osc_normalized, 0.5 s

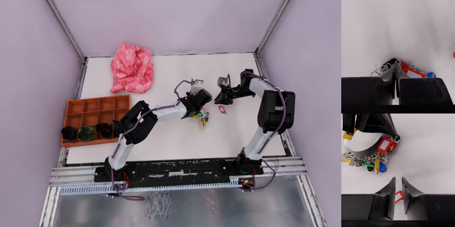R 347 -221 77, 14 84 -53, 98 -18 -2, 15. L 354 -97 57, 77 -17 -62, -21 -98 0, 2. Camera -177 47 947, 47 -2 -89, -5 -100 0

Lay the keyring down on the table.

[0.007, 0.003, 0.007, 0.007, -0.018, 0.004, 0.66, 0.029, 0.052, -0.031, 0.021, 0.110, 0.039, 1.00]
